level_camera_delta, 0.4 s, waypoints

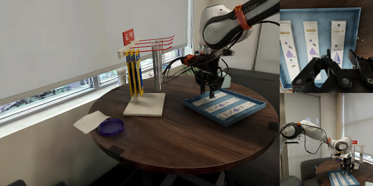R 262 347 735, 0 100 0, -47 0 88, 47. Camera 386, -4 39 92, 100 9 0

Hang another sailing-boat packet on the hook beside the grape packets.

R499516498500500500499
